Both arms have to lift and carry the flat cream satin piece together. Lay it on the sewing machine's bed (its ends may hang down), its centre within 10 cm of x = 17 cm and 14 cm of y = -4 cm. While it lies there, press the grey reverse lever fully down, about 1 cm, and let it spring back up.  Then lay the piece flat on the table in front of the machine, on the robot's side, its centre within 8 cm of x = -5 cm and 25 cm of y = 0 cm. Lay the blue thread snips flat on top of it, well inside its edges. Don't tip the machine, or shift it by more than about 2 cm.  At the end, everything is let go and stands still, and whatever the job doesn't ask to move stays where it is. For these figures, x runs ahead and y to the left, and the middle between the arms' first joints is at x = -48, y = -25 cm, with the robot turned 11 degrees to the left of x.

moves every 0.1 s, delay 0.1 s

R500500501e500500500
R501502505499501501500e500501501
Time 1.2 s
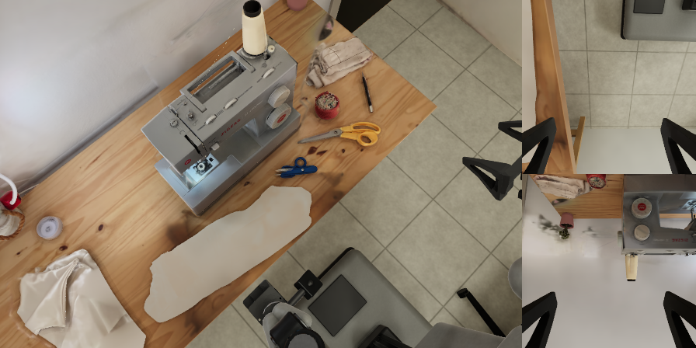C573 R592635306446559560425500433089e680654265 L510708232502600497570497428089e504619159

R501503509497503501500e499502501
R502504514496505502500e499502502
R503504519496507503500e498503503
R504505524495508504500e498505503
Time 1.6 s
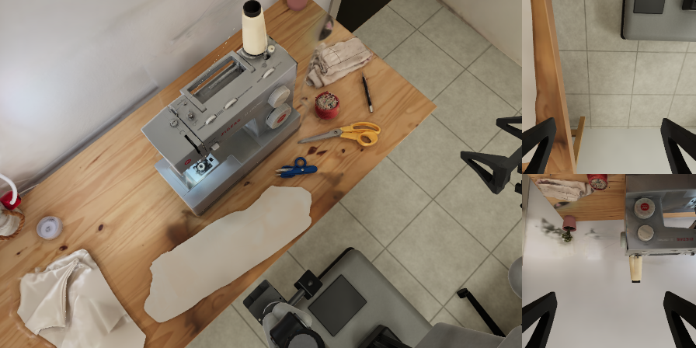C573 R593636310448560560423497436089e679655265 L510708232502600497570497428089e504619159

R505506527494509505500e497506504
R506508530493510505500e497506504
R507512532492511505500e496507504
R507515535492512505500e495508505
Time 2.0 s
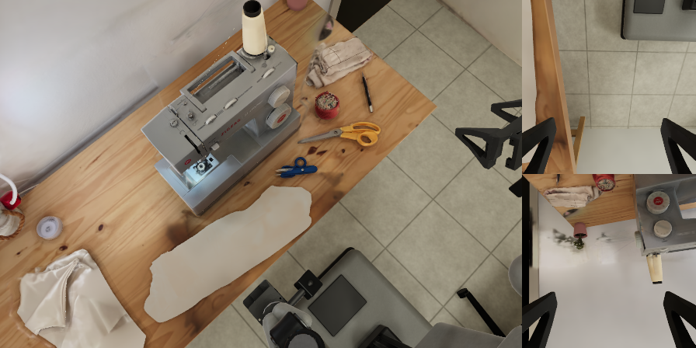C573 R594639320451563561417487446089e678657267 L510708232502600497570497428089e504619159

R506518536491513505500e495509505
R506521536491513505500e494509506
R506526535490513504500e493510506
R504530534489514504500e492511506
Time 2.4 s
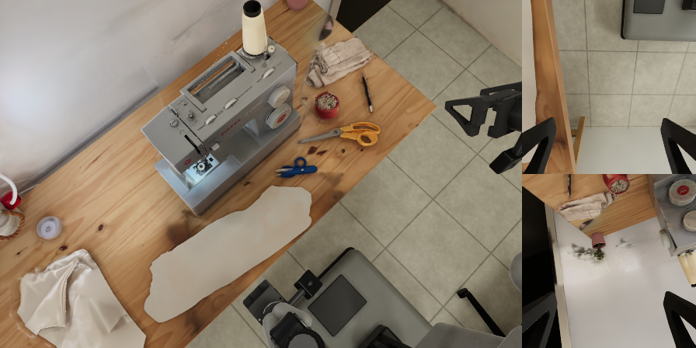C573 R596648334457567560410476463089e676660269 L510708232502600497570497428089e504619159

R502533533489514504500e491511507
R500536530490513503500e490512507
R498540527489512502500e489512507
R495543523489512501500e488512508
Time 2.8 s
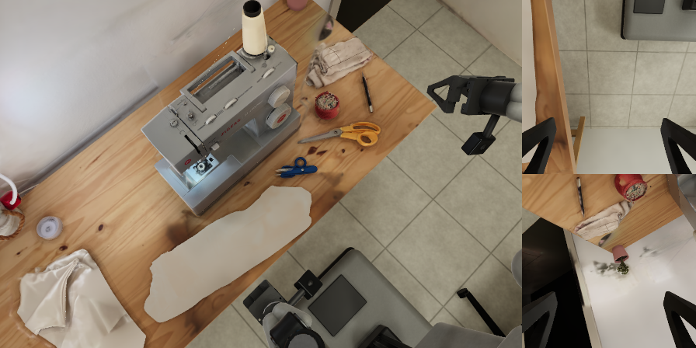C573 R595662346464575556407467483089e672665272 L510708232502600497570497428089e504619159

R492545519489512501500e487512507
R488546514489510500500e486512507
R485548510490509499500e485511508
R481546505491508498500e484511508
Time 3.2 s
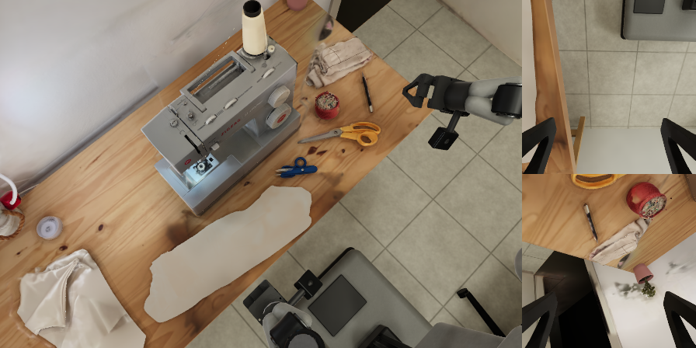C573 R591681353471583548406466502089e667669275 L510708232502600497570497428089e504619159

R477546499491507497500e483510508
R475544495492506496500e482510508
R473541491493505496500e482509507
R470539486494503496500e481508506
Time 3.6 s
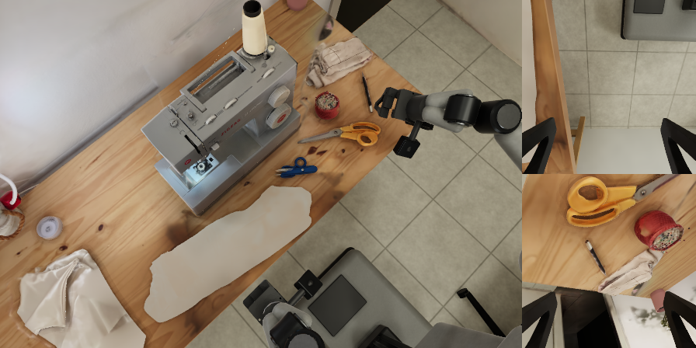C573 R580703351480590539405472515089e660674278 L510708232502600497570497428089e504619159

R469537481495502496500e481507506
R468533478496501495500e481506505
R468530475497500495500e481505505
R467525473499499495500e481504505
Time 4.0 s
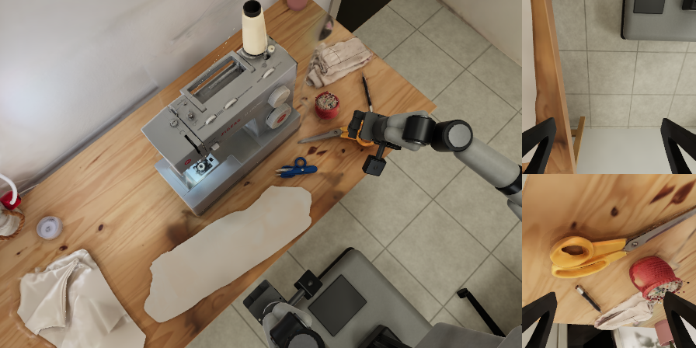C573 R568716343485593534404479517089e653676280 L510708232502600497570497428089e504619159

R468521472500498496500e481504504
R469518469500497496500e482503504
R472515469501497496500e483502504
R473512468502497496500e484501503
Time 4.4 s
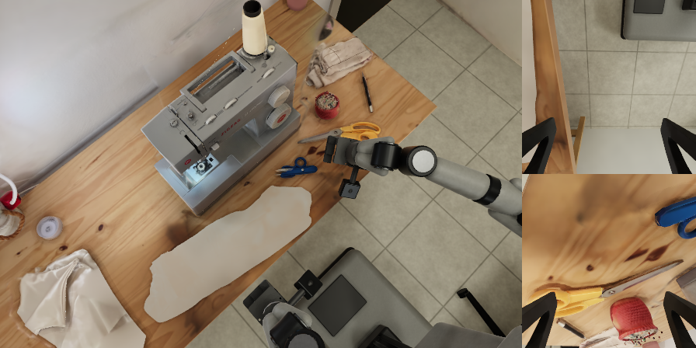C573 R553725329489594534402485512089e645678282 L510708232502600497570497428089e504619159

R476509469503496497500e485501503
R478507470503496498500e486500502
R480506471503496498500e487500502
R483505472503496498500e488499502
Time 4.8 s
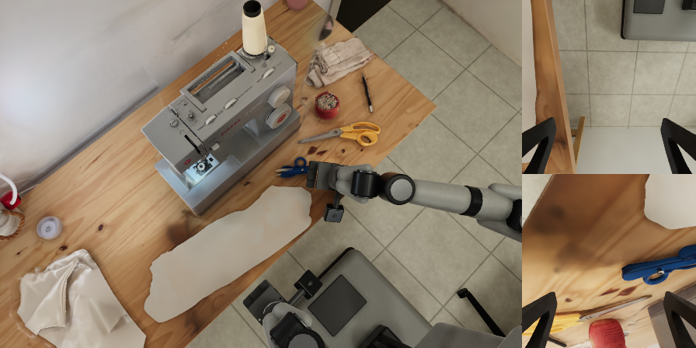C573 R545728318490592537401487506089e640678283 L510708232502600497570497428089e504619159

R485503474503496499500e489499502
R488502478503497499500e491499501
R490502480503497499500e492499501
R492501482503497499500e493499501
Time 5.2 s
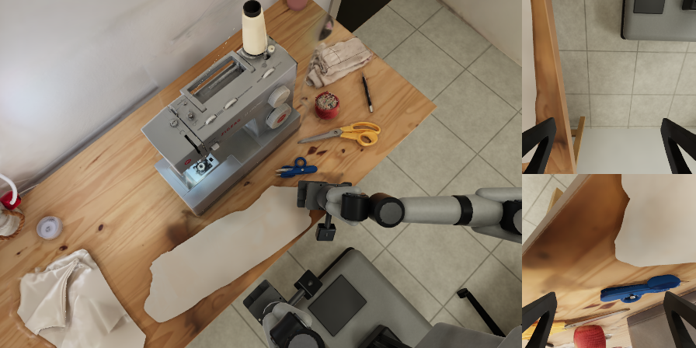C573 R539729307488591540401488499089e636678283 L510708232502600497570497428089e504619159

R495501486502498499500e495499501
R497501491e496499500
R499502495501500499500e498500500
R501502497e499500500
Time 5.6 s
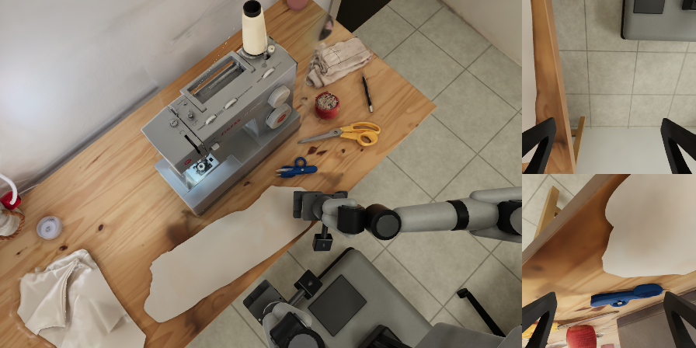C573 R536729302487590542401488496089e634677283 L510708232502600497570497428089e504619159

R502503498
R502502499
R502502499
R502503499
R502502499
